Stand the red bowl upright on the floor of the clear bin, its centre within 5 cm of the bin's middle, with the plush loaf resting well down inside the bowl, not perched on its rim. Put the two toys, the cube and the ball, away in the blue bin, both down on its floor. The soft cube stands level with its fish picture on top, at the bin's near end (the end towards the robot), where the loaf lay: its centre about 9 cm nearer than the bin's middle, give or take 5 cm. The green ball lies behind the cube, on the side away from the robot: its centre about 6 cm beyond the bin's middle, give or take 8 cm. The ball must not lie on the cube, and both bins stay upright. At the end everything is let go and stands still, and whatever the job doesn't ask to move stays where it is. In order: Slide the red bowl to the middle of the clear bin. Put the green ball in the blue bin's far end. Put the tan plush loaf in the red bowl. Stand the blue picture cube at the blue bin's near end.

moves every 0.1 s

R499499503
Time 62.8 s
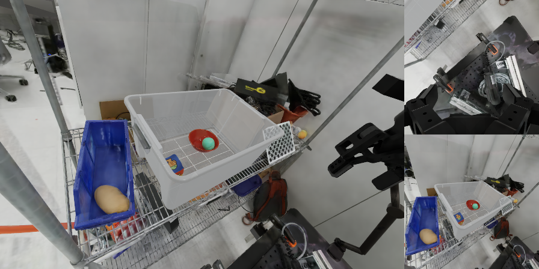C538 R584547291501600501599499487085

R496495512500499499500
R491490526500497498500
R484486540500495497500
R478486552500494497500
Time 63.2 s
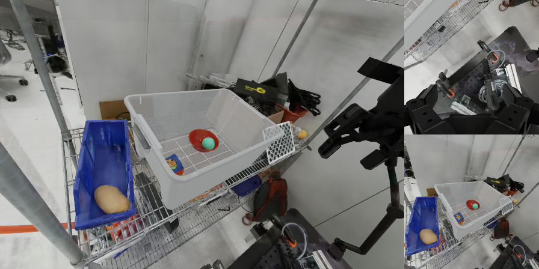C538 R581543302504600502600496491085

R470488563500493496500
R463493571500492496500
R455500577500491495500
R448509579500491495500
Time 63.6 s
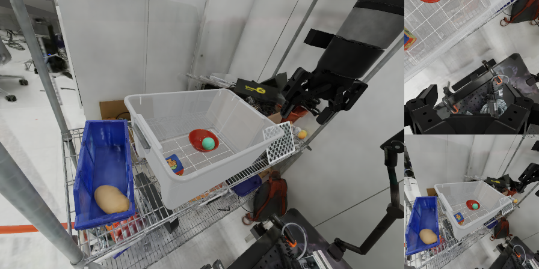C538 R567540328509600503600491501085

R442519579500490495500
R438528575500490495500
R435536570501491495500
R435542561501492495500
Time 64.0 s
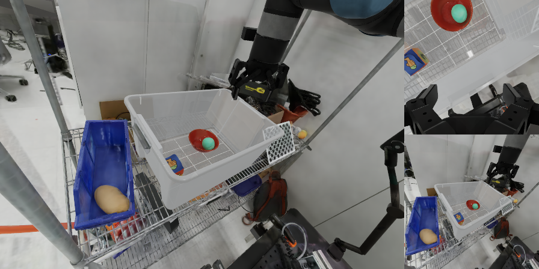C538 R545550356514599505598485513085

R439546551501492496500
R445545541500493496500
R454541531500494497500
R465533522500496497500
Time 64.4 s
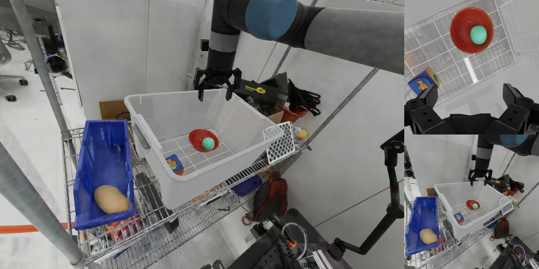C538 R526565371518598507596481521085

R479522512500497498500
R491511504
R498505500
R500503499
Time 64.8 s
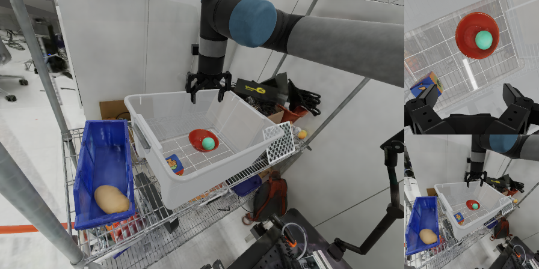C538 R522569373519598508595479523085

R500502499
R500502499
R500502499
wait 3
R498513505
R493544519502498500500
R488584535505497499500
R488613543507496498500
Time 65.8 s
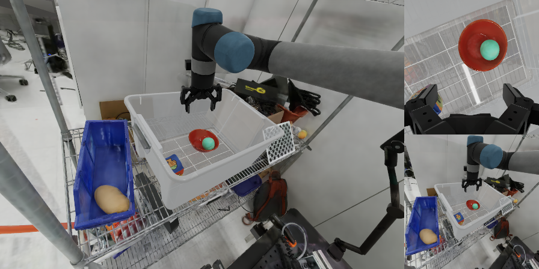C538 R519588381520597512594478524085

R492622538507496498500
R496609527506496499500
R499576515505498499500
R501535506
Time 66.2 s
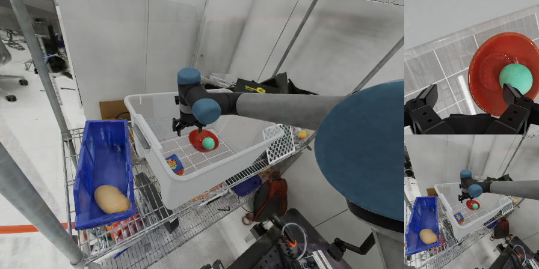C538 R517622390520596520593475526085

R502509501
hold
hold
hold
hold
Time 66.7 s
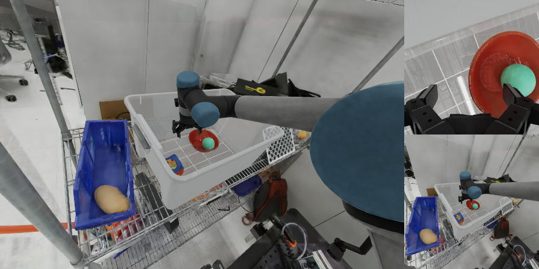C538 R517624390521596520593474526085

R502505502500500500460
R503510503500500500460
R504514504500500500460
R504514503500500500468
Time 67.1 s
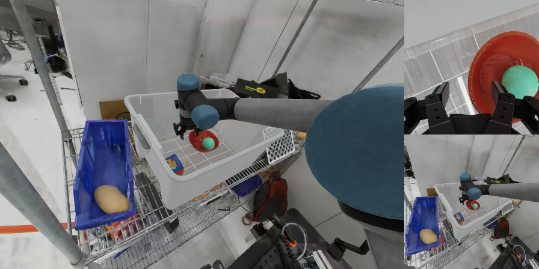C538 R518627391521596521593474526050

R504513503500500500483
R503512502499500500494
R502509502
R502509502500500500479
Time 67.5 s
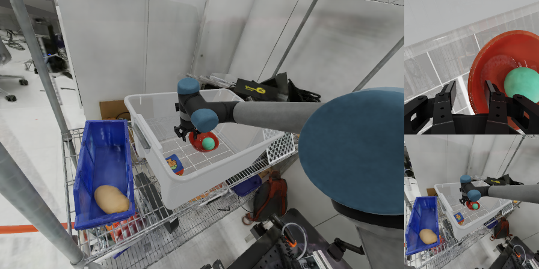C538 R519631392521596520593474526038

R502508502500500500478
R502507502500500500479
R502507502500500500493
R502506502
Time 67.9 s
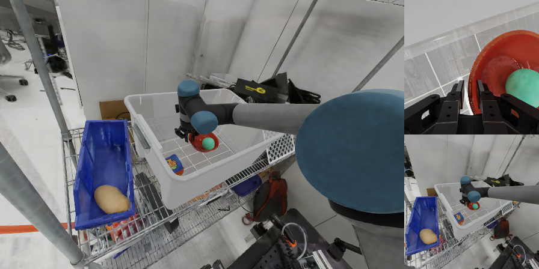C538 R519633392521596521593474526017

R502506502
R502505501
R502506501
R502504501499500500483
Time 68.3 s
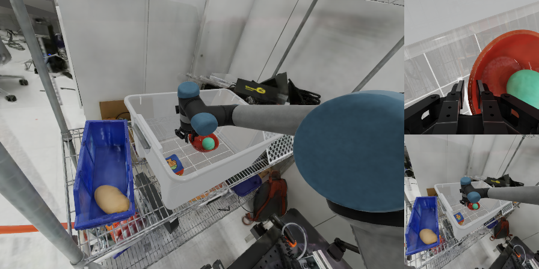C538 R520634392521596521593474526017

R502503501499500500483
R501502501500500500484
R501502501500500500494
R501502501500500500494
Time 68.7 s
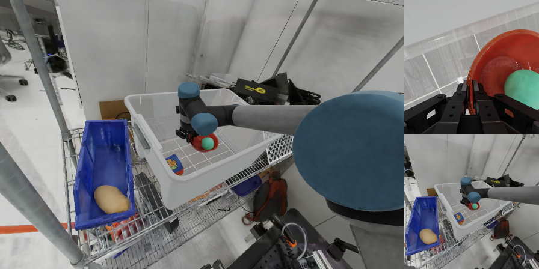C538 R520634393521596521593474526005

R500502500499500500494
R500502500
hold
R501502500
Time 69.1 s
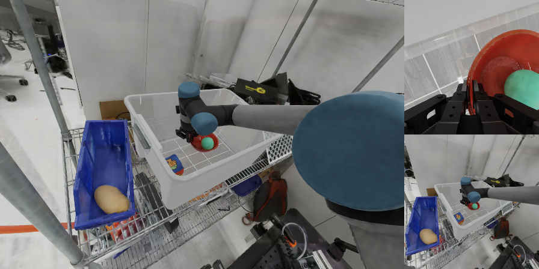C538 R520634393521596520593474527005

hold
R501496499
R500490499
R500485499
R500488500
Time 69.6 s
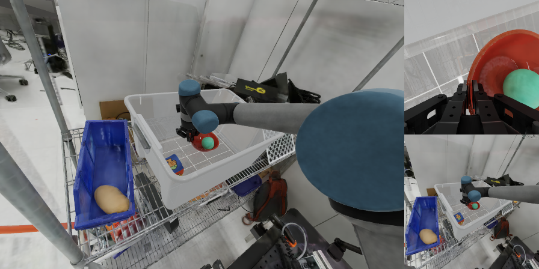C538 R520632392521596520593474527005

R500492501
R499495502
R499495502
R499495501
R499496501
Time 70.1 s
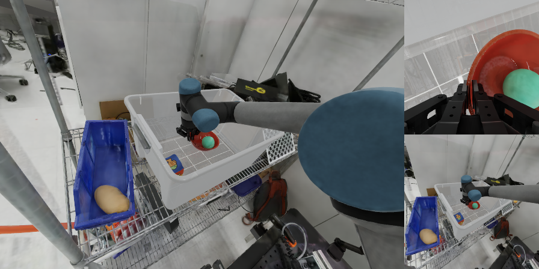C538 R520631393521596520593474527005

R500497501
R500497501
R500498500
hold
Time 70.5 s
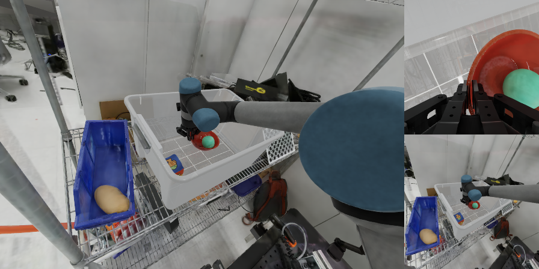C538 R520630393521596520593474527005

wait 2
R498499494
R497500489
R496500484
R496501484
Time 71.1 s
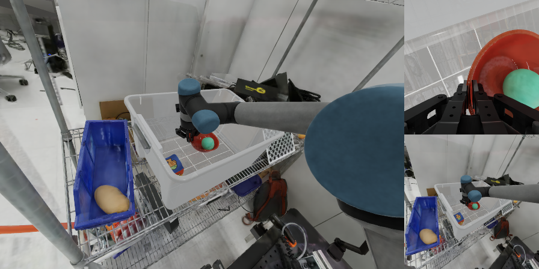C538 R519630389521596520593474527005

R496501483
R496501483
R496501486
R496501487
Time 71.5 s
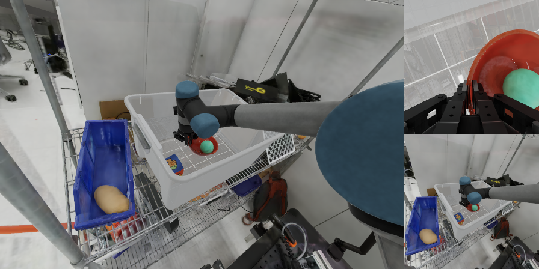C538 R518631384521596520593474527005

R496501486
R496501483
R496501483
R496501483
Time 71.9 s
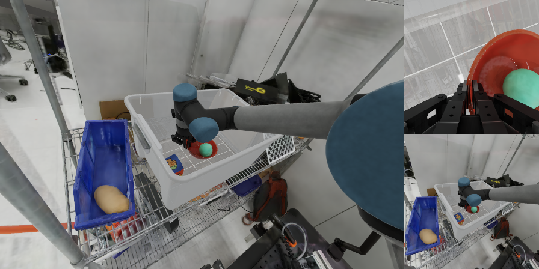C538 R517631378521596520593474527005

R496501483
R497500486
R498503490
R498505494
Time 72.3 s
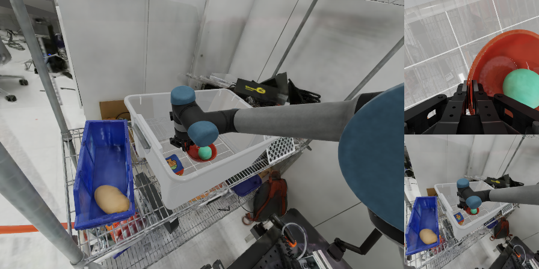C538 R516631374521596520593474527005

R498507494
R498508494
R499508494
R499507496
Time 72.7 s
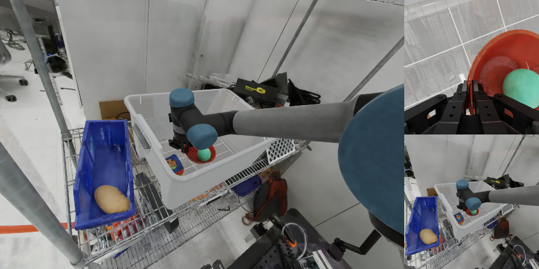C538 R515632373520596520593475526005

R500506497500500499525
R500505498500500499525
R501505498500500499525
R500505498500500500515
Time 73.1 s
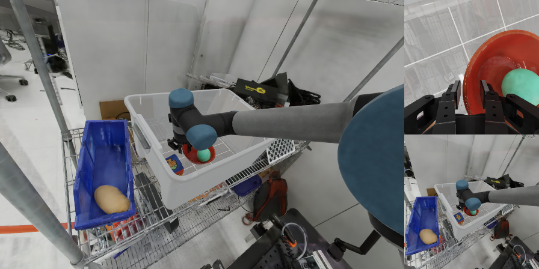C538 R515633372521596521593474526028

R500505498
R500504498
R501503499
R500502499
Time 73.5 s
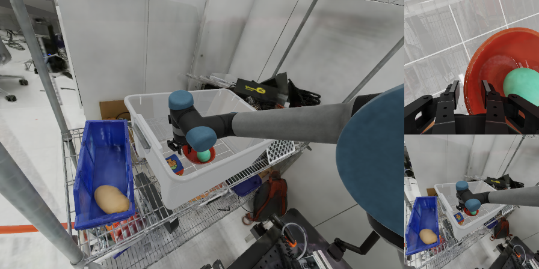C538 R515634372521596521593474526030

hold
hold
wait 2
R500494500500500500540
R501488500500500500540
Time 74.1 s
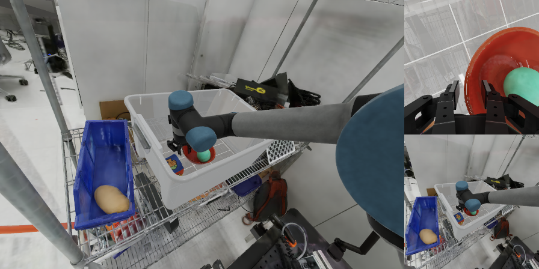C538 R515633372521596521593474526036

R500483500500500500540
R500481501500500500540
R500480501500500500531
R500478501500500500520
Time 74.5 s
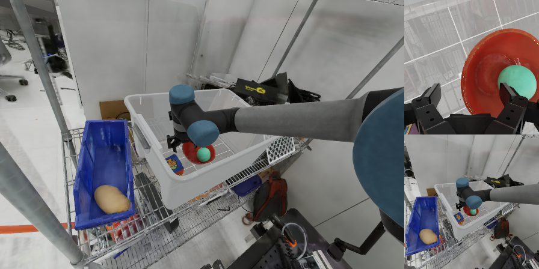C538 R515628371521596520593474526080

R499478502500500500508
R499481502
R499487503
R499491502
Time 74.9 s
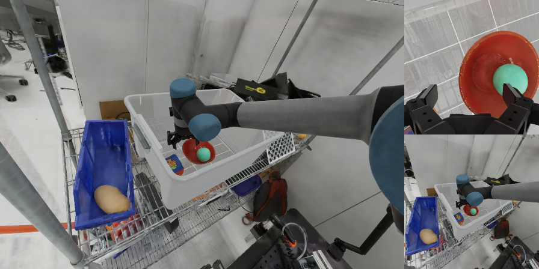C538 R515624371522596519593474527085

R499494502
R500494501
R500494502
R500496501
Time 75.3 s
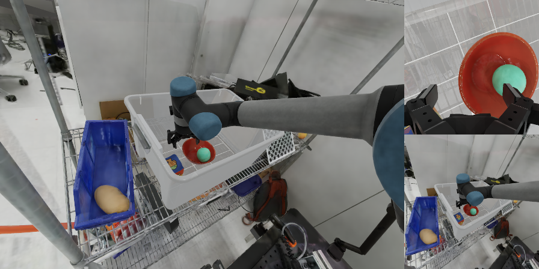C538 R515623372521596520593474527085

hold
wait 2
R502500501500499500500
R506501502497496500500
R512503504493491500500
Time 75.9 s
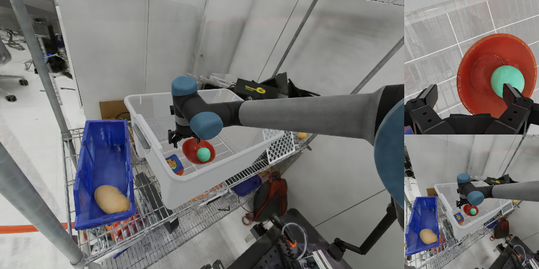C538 R516623372521596519592474530085

R518504506489487500500
R523504508487484501500
R526504509486481502500
R527504509485480503500
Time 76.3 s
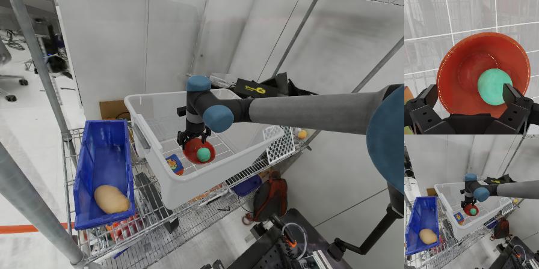C538 R525625375517598506583483552085

R527502508485479504500
R526501507486481505500
R525502506488482506500
R521501505490485506500
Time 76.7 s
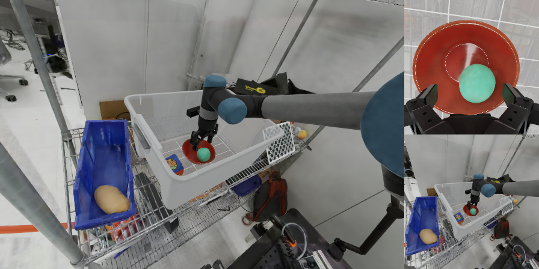C538 R533625377511599494571496571085

R516500504492488506500
R509499503495493504500
R504499502498497502500
hold
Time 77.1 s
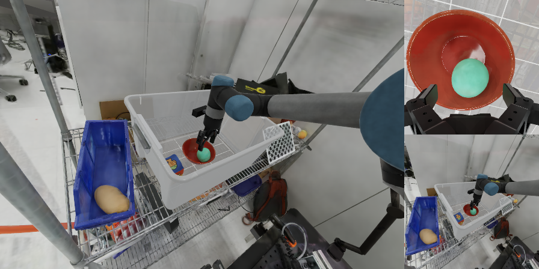C538 R537625377507599488562506578085

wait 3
R499506498
R499512496
R499513496
R500515496
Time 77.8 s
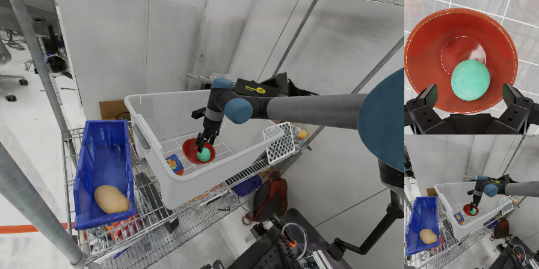C538 R537627377506599488562505578085

R500517496
R501521495
R501521495
R501520495
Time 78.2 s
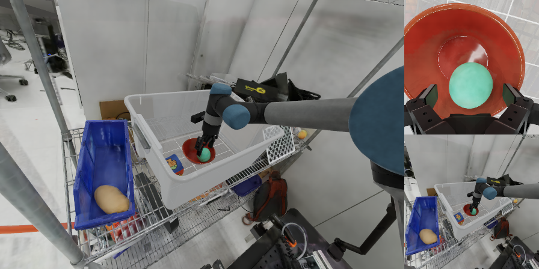C538 R538633376506599488562505578085

R501519496
R500516496
R500514496
R501512496
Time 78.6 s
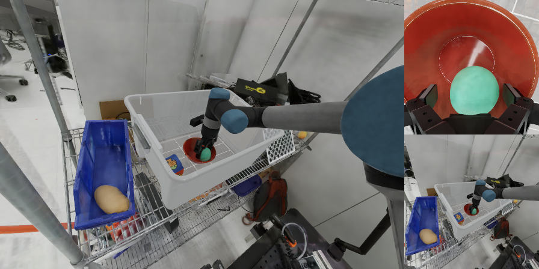C538 R538637376506599488562505578085

R501511497
R501510497
R500508497
R500506497
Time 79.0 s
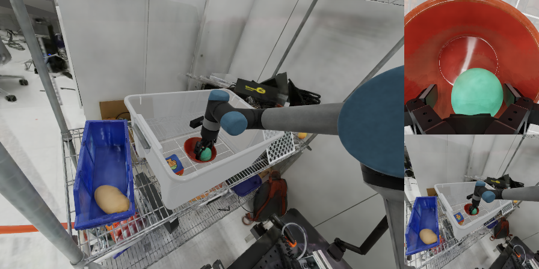C538 R538638376506599488562505578085

R500505498499500500460
R500505498499500500460
R500505498499500500460
R501505498500500499460
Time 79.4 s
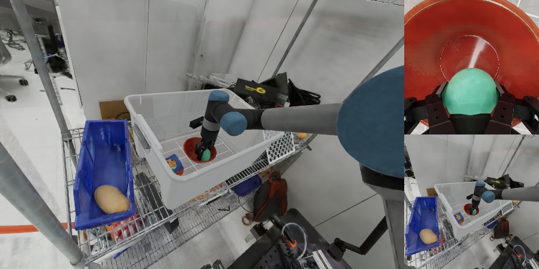C538 R538639376506599488562506578055

R500503498500500499460
R500502498500500500460
R500502499499500500460
R500501499500500500460
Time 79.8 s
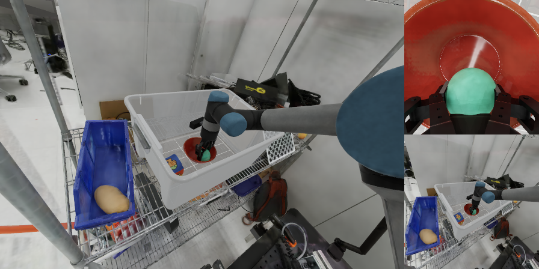C538 R538639375506599488562506578049

hold
hold
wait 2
R500495499
R500489499
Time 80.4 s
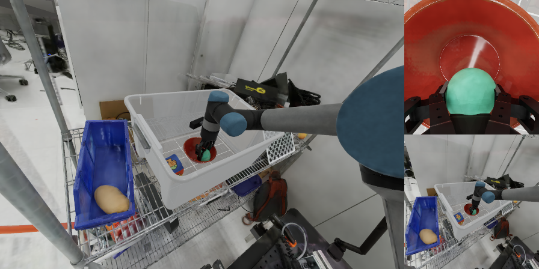C538 R538639375507599488562506578049

R500484499
R500481501
R499479502
R499484502
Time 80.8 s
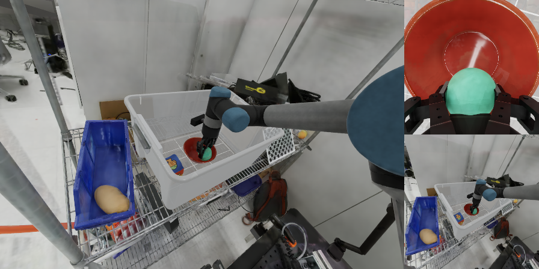C538 R538634375507599487562506578049

R499490502
R499494502
R499494502
R499494502
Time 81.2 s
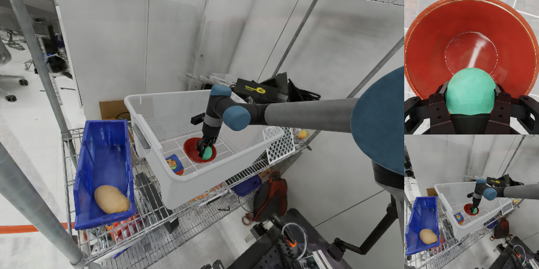C538 R538633375507599487562506578049

R499496501
R500498501
hold
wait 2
R493493499500498500490
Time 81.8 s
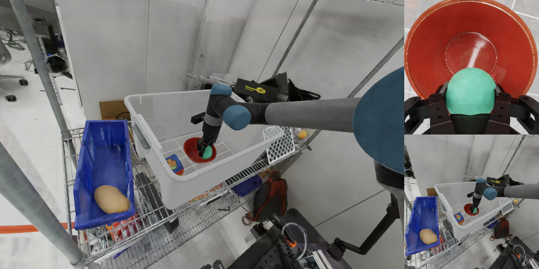C538 R538632375507599488562505578049

R474477496499493501490
R449453488498487502490
R428430477497482503490
R416413462497478503490
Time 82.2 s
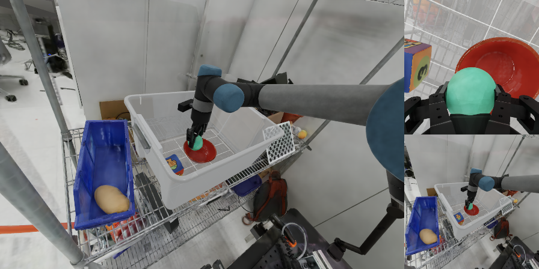C538 R519614370507599486548509587049

R414404449496476504490
R420403440496476504490
R434411437496479503490
R451428444497483502490
